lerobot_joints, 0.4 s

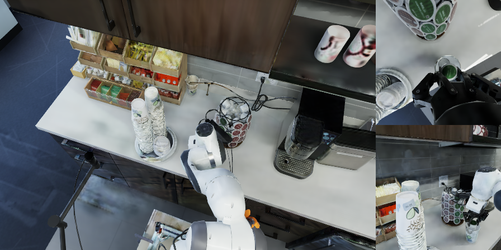R joints 40 -21 -24 -149 -25 136 -117, 435 102 128, 17 -10 -98, -49 -87 0, 48. Camera -126 11 1337, 49 19 -85, 36 -93 0
{"j1.pos": 40.0, "j2.pos": -20.6, "j3.pos": -23.6, "j4.pos": -148.8, "j5.pos": -25.2, "j6.pos": 136.2, "j7.pos": -117.1, "grip.pos": 55}

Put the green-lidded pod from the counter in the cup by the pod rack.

{"j1.pos": 40.1, "j2.pos": -20.6, "j3.pos": -23.7, "j4.pos": -148.9, "j5.pos": -24.9, "j6.pos": 136.5, "j7.pos": -117.6, "grip.pos": 41}
